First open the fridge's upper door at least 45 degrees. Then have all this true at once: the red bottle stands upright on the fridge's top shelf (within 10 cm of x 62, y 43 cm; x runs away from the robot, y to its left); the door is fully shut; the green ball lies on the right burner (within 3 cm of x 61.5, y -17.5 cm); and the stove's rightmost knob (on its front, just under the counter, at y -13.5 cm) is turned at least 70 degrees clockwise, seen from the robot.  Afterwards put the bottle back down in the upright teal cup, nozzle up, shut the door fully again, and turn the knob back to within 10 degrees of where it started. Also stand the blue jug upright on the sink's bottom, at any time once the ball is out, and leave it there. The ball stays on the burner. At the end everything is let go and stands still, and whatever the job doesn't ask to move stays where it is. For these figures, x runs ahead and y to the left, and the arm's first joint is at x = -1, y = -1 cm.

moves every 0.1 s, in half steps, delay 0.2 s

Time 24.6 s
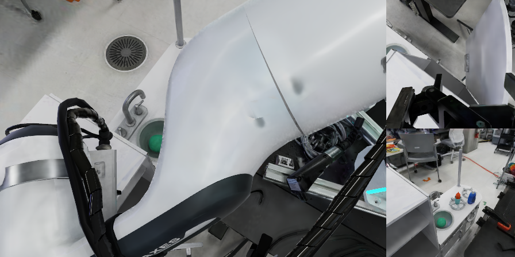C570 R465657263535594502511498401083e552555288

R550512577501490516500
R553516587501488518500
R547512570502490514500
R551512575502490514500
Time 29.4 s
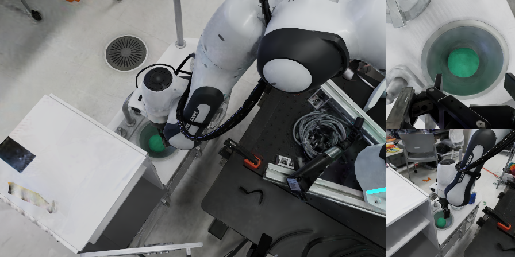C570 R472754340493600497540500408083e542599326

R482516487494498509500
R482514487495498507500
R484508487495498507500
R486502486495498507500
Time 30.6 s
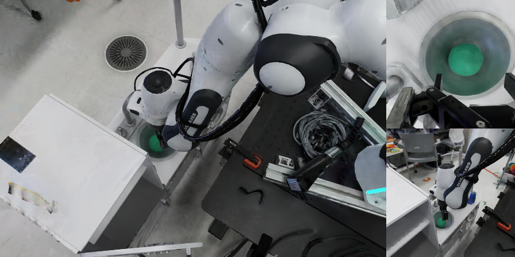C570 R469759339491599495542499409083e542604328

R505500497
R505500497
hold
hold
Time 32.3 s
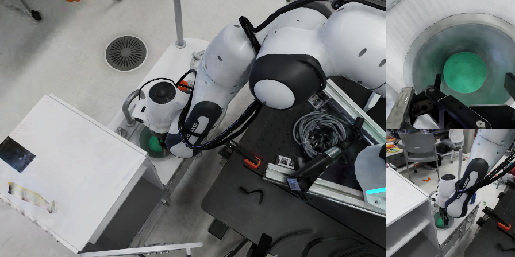C570 R469773337489599494541499409083e543619327

R485524506500500498460
R487512504501500496460
R491508503501500496460
R494508499499500496460
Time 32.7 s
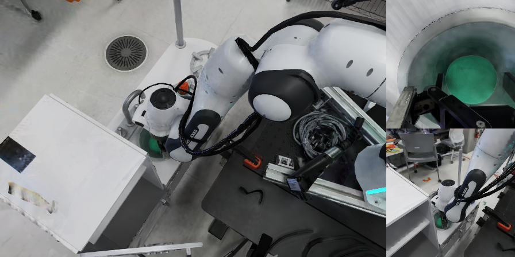C570 R467779338487599495541501409075e544627326

R496510497499500496460
R498508498500502498460
R498508498500502500460
R500506498500502500460
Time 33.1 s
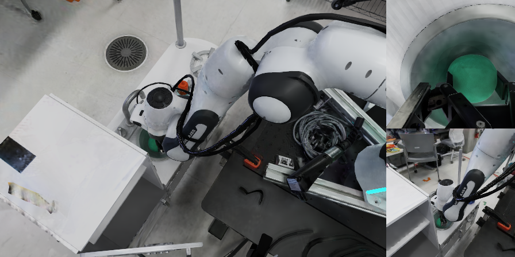C570 R466780338489599495542500409056e544628325

R504492501
R506478503
R507442505
R509406508
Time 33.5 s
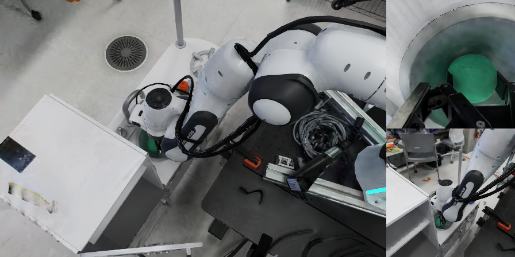C570 R466780338489599495541500409056e544628325

R513366510
R518336513
R527362510
R539364510
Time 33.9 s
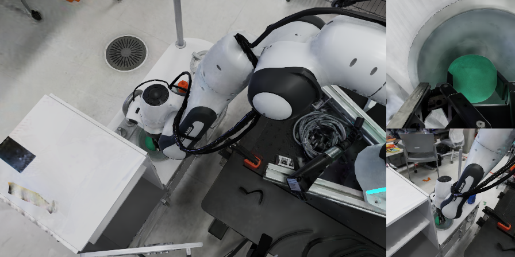C570 R464772338489599495542500409056e543621326

R545368507
R546384505
R542396505
R538424500
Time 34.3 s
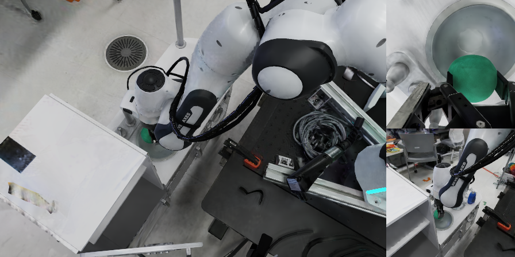C570 R463757340489599495543500410056e542606327

R535446498
R531462497
R527470498
R524472500
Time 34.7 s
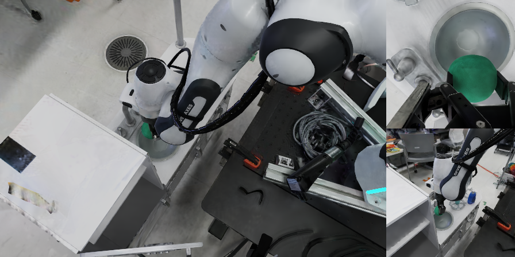C570 R465749340490599495543500410056e543597328

R520472501
R520474501
R523482496
R524496490
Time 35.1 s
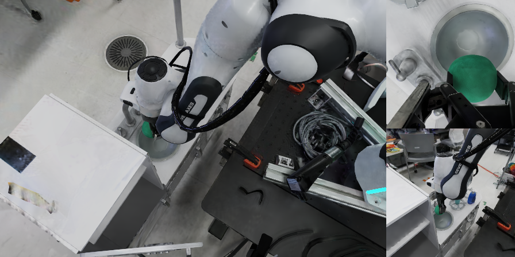C570 R465747341489599495541501409056e544595329

R521506485
R512510488
R503510492
R496506499
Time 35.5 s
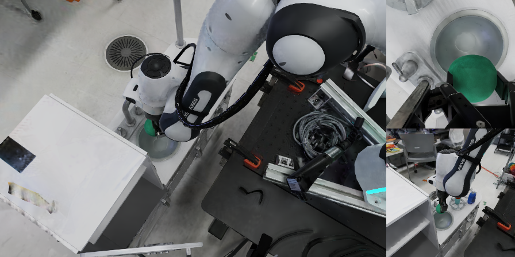C570 R468744341489599495540500408056e544591329

R491504503
R491504503
R491504503
R491504503
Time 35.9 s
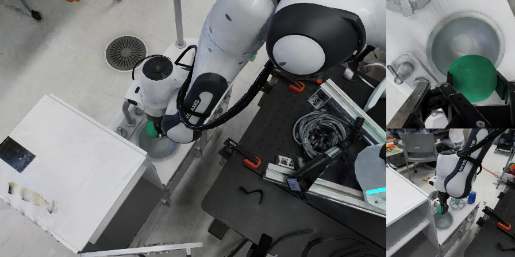C570 R469745340490599495541499409056e544591329

R493504503
R495506503
R498506502
R498508500
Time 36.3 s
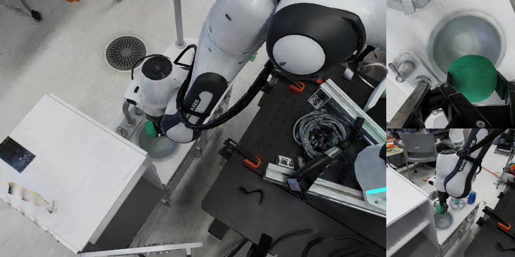C570 R468744340489599495541500409056e544591329

R500508500
R500506500
hold
hold
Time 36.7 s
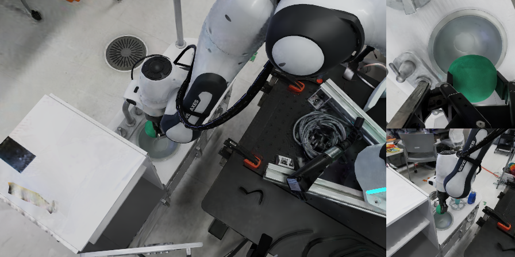C570 R468745340489599495541500409056e544592329

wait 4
R512486512
R524472524
R547444550
R566418569
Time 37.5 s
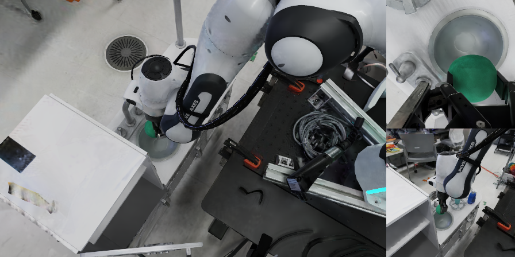C570 R468745341489599495540500409056e545592330

R584396582
R594384584498494498490
R593402578499486496490
R588424569501478494490
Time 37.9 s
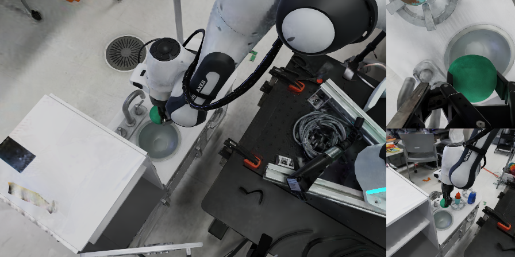C570 R473738352488599496539501408056e550586335

R578446557501474494490
R570466556501468494490
R565478559501464494490
R561484564501464494490
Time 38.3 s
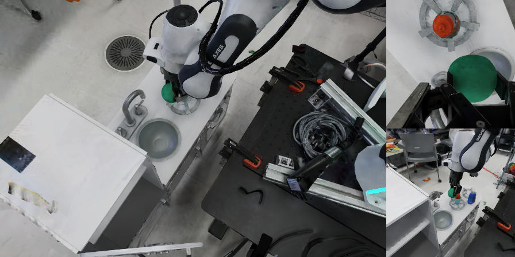C570 R483729366489599496546502411056e559577343

R559484572501462494490
R554484578501462494490
R548484577501462494490
R546490578501462494490
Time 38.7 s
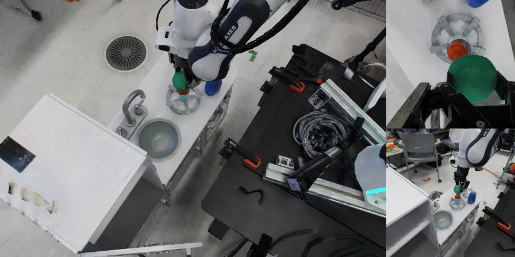C570 R492728377492600495560501420056e565577349

R544494578501462494490
R541500575501464496490
R537520571500472498490
R536538569500478498490
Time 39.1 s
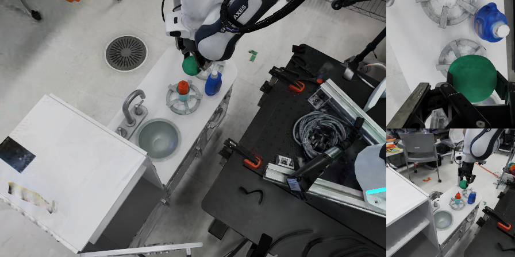C570 R500726390496600496573500432056e571577354

R532550564498484500490
R531562562498488500490
R528568563498492500490
R528572565498494500490
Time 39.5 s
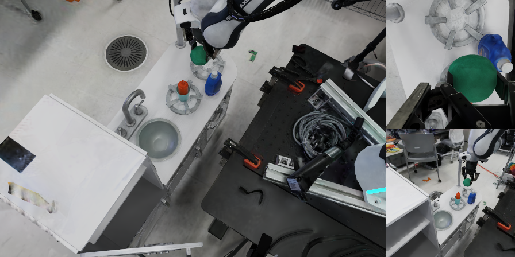C570 R507730401497600496579500439056e575581358

R519554548
R515562543
R514570539
R512574536
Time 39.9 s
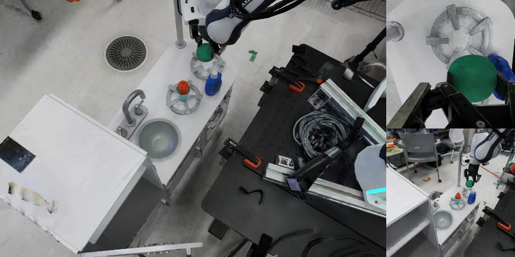C570 R511738409497600496580500440056e578589362

R508588528
R503596519
R498588510
R495576507
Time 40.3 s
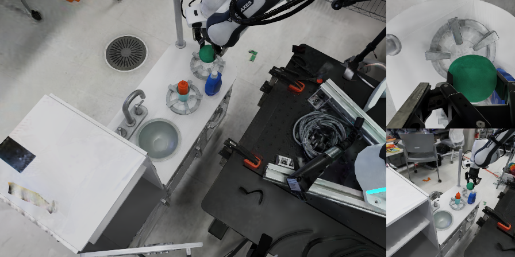C570 R514748414497600495580500440056e578600364

R493548507
R491526509
R489510506502494498529
R491502503502494498529
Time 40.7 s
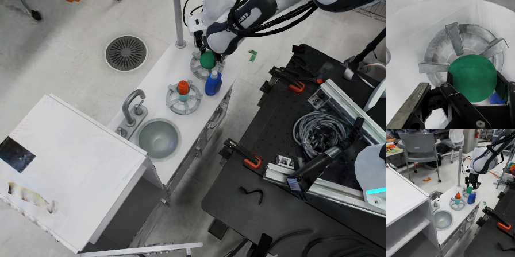C570 R515758414496600495580500440056e578610364

R494502499502494498529
R496502497500494498521
R498504498501496496511
hold
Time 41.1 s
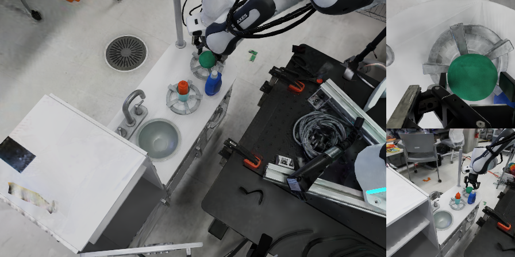C570 R513759415496600495580501441078e577611364

R500490500
R500476498
R504446488500502500495
R507416479500502500495
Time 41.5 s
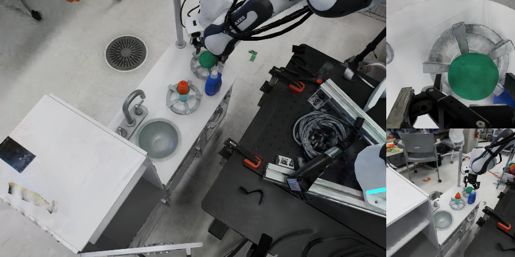C570 R513759415498600496582500442084e576611363

R515398448500504498493
R521388418502508498500
R528390391503510496500
R536394376505510497500
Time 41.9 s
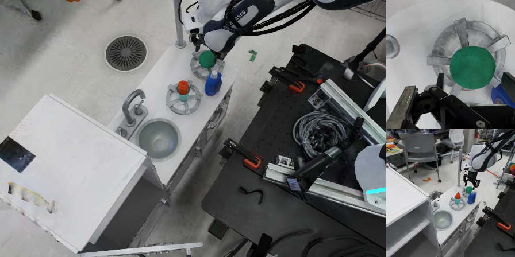C570 R512752414498600497582500443077e576604362

R543396369505510497500
R547396370507510497500
R544416402507508497500
R539436435504506499500
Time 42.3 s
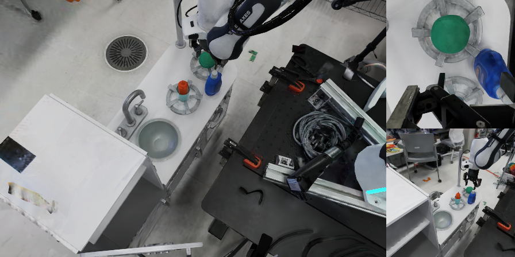C570 R512741399499600498580499440076e573588359

R530456464504506501500
R523470481504504503500
R518478487503504505500
R512482488
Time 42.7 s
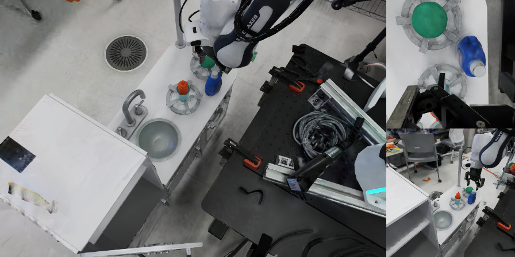C570 R515735391502600499579498439076e571578354

R510484485
R508488485
R506492489
R505498495
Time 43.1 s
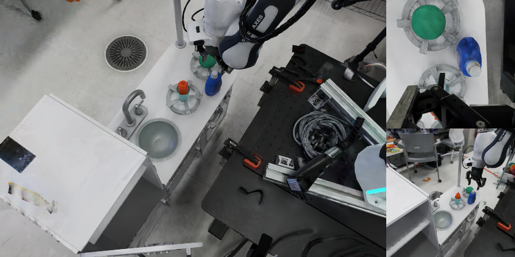C570 R517733390500600501578500438076e572575353

hold
R500504502
R497504504
R497504504
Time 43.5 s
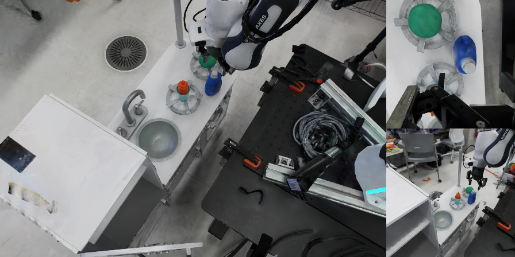C570 R518731389500600501578500437076e572573353

R496504501
R496504501
R494504501
R494504501
R494504501
R496528501498502500500
R498552500498504500500
R500582500500506500500
R500604500500508500500
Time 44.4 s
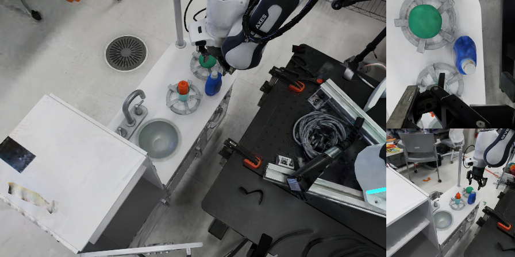C570 R518732389500600500578500437076e572574353

R499612504502508500500
R497610508502506498500
R492602509
R490572511
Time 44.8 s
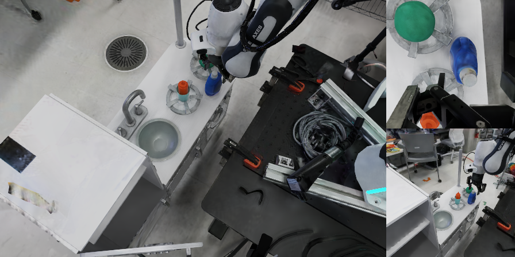C570 R519744388499600499576500435076e570583356

R490546513
R492524513504500499460
R494510513505500497460
R496506510505500497460
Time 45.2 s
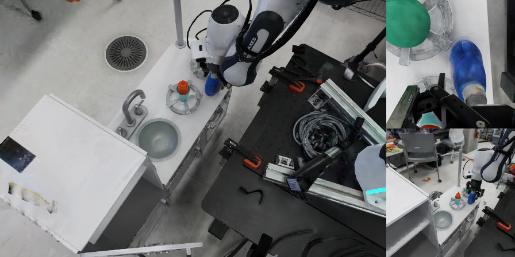C570 R518753387499600498575499434074e569592357

R499506506505500497460
R502508502503500496460
R502508500502500498460
R502508500500500498462
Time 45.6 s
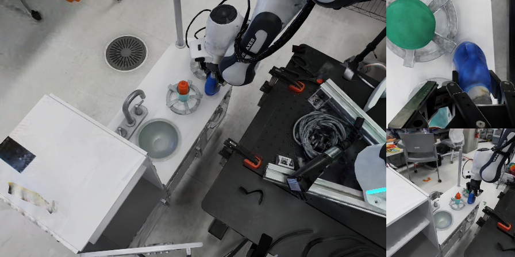C570 R518753389499600500575500434041e568593356

R502508500500502500462
R502506500500502500462
R502506500
R502492500
R502476500
R502442498
R502408498
R505396497
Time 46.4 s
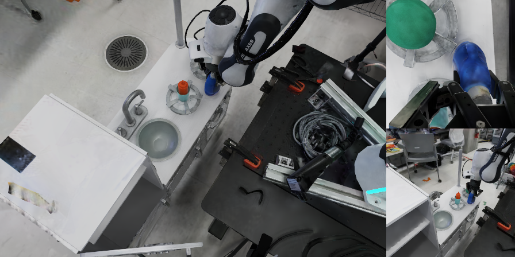C570 R518753389500600500575500434039e567592356

R509392491
R512412488
R515436484
R518458479495500495490
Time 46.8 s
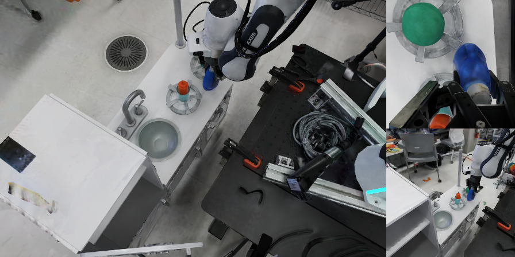C570 R516745391499600503575503434039e568586355

R520470477493500495490
R518474479493500495490
R515472482495500495490
R512472486
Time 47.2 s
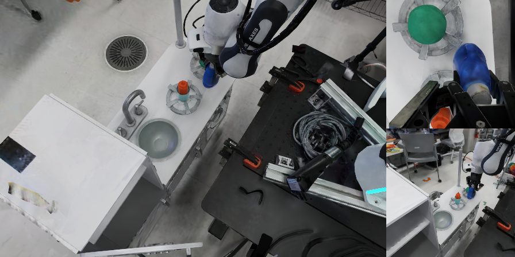C570 R516742391499600503575503434039e568582354

R509476491
R507486495
R504494499
hold
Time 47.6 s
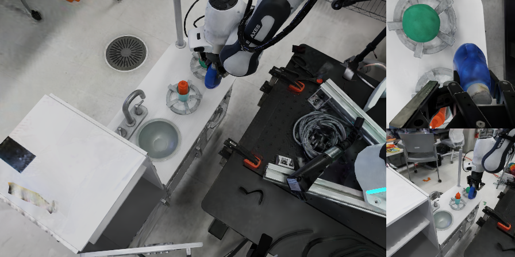C570 R518738389501600501575500434039e569579353

R498506502
R496508501
R495508503
R495508503
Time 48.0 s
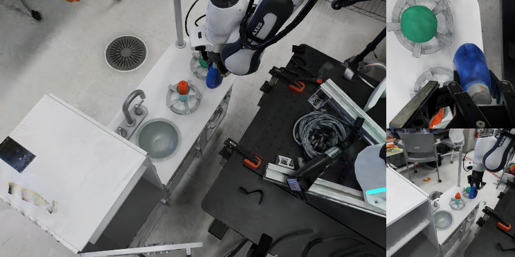C570 R519737388501600500575500434039e570578353

R495508503
R495508503
R495508503
R495508503
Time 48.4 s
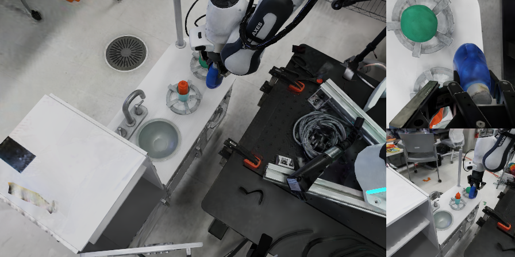C570 R519737388501600500575500434039e570578353

R495506503
R495506505
R495504503
R495502503
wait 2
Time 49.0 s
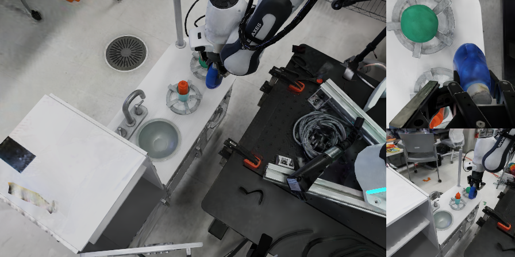C570 R518738389501600500575500434039e570579354

hold
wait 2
R493496483
R485494467
R475492441
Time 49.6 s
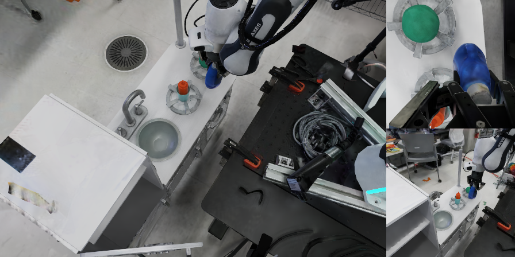C570 R518738389501600501575500434039e569579353

R468488420
R466484411
R466480409500506500490
R467474414502508500490
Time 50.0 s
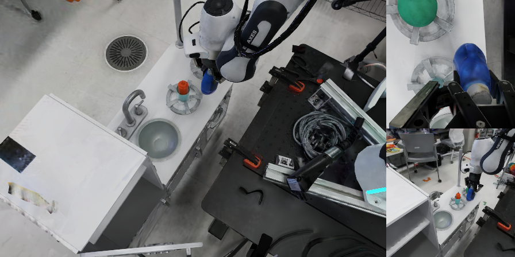C570 R514739383500600500577500436039e567579352

R470470420502508500490
R463472427504514499490
R454476434504520499490
R447480441504524499490
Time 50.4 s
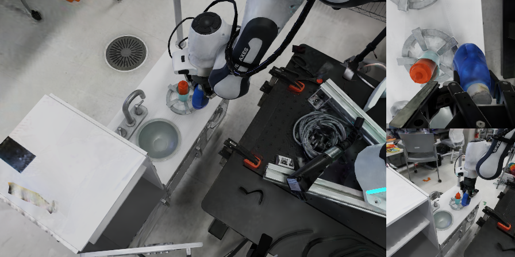C570 R505739368500600498576499435039e560578345

R440484448504526499490
R434490455504528499490
R432494459505530497490
R455500475505522495490
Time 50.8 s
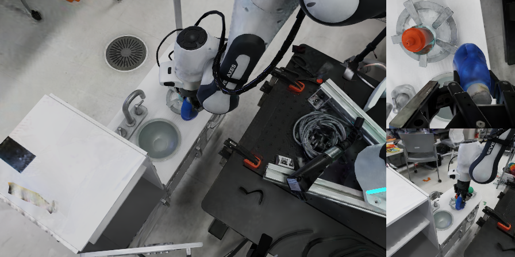C570 R497738358499600498570499429039e555578339

R453506474503522494490
R450512474503526494490
R438514468503530494490
R453512476503522494490
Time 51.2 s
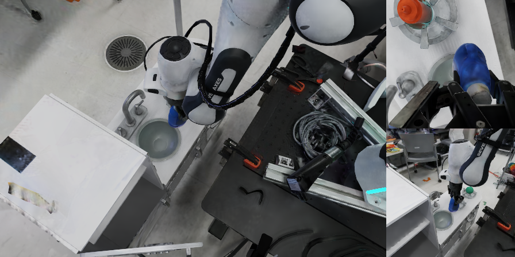C570 R486736350498600499561500421039e550579332

R450522474503520494490
R448530473503522494490
R451534478503522494490
R458558483505518495490
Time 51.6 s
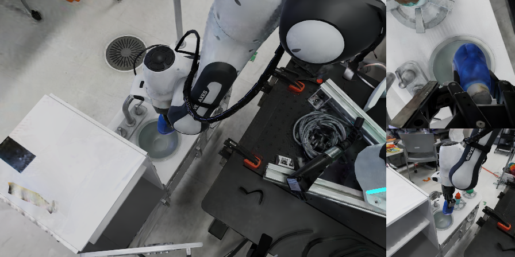C570 R477738344498600498552500415039e546583328

R467578489505512495490
R476590496505510495490
R484600501505508495490
R487606506505506495490
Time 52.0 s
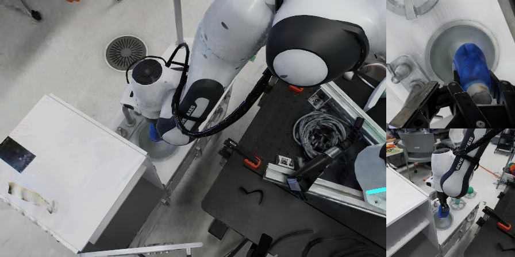C570 R471745339498600499547500412039e542590324

R488592510505504497490
R490584511505504497490
R492576513505504497490
R492562513505504497490
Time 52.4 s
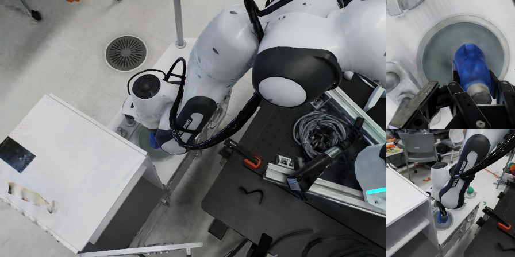C570 R470758337499600499546499411039e540603323

R494550513505504497490
R496532514505502497490
R498518512505502497490
R500510510503502494490
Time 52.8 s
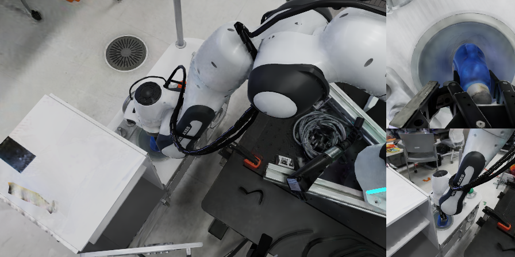C570 R469767338498600499545500411039e540612322

R504508511503502494490
R507506509503502494531
R507506507503502494531
R507506507503502494531
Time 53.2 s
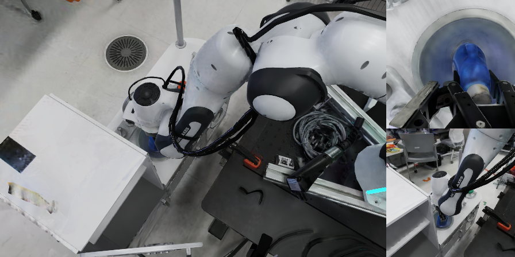C570 R468768338498600499545500411039e540614322

R505504505503502496523
R502502502502502498514
hold
R500484500
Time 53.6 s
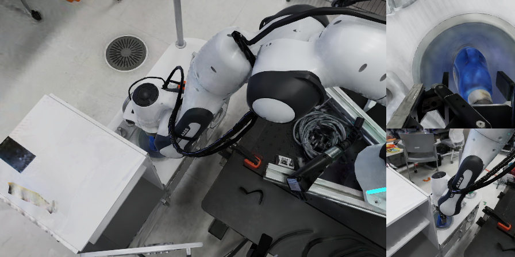C570 R469769339500600500545500411066e540615322

R500470500
R502436500
R504400501
R518368503498504500500
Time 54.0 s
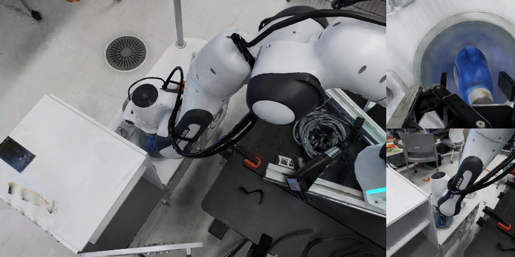C570 R468769339500600501544500410071e540615321

R534346503498508498500
R561338510499516496500
R583338515497522495500
R580378509497518495500
